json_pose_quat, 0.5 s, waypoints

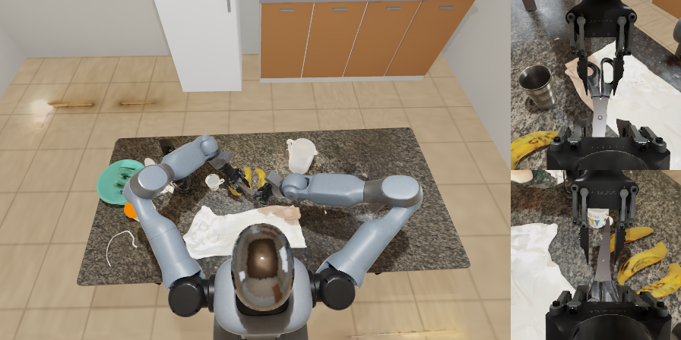R 443 -3 149, 30 48 -82, 85 -52 0, 40. L 470 43 140, -35 -54 -77, -84 54 0, 42. Camera -91 16 1280, 51 -2 -86, -4 -100 -1
{"right": {"position": [0.443, -0.003, 0.149], "rotation": [0.145, -0.833, -0.466, -0.259], "gripper": 0.040}, "left": {"position": [0.470, 0.043, 0.140], "rotation": [0.301, 0.450, -0.825, 0.163], "gripper": 0.042}}

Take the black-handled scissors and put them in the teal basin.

{"right": {"rotation": [0.146, -0.833, -0.466, -0.259], "gripper": 0.000}, "left": {"position": [0.469, 0.037, 0.138], "rotation": [0.299, 0.451, -0.825, 0.165], "gripper": 0.000}}
